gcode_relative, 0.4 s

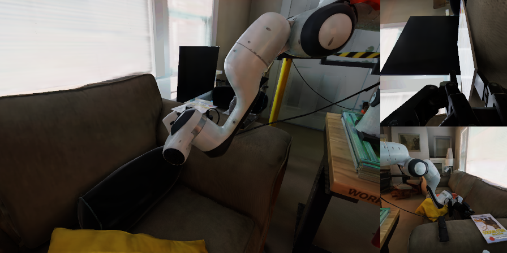R 669 116 454, 41 -91 4, 10 0 -100, 29. Camera 235 795 756, 49 -77 -41, -84 -54 1

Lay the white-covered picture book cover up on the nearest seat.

G91 G1 X1.4 Y-3.2 Z1.6 A-0.2 B-0.1 C-0.1 S29.2
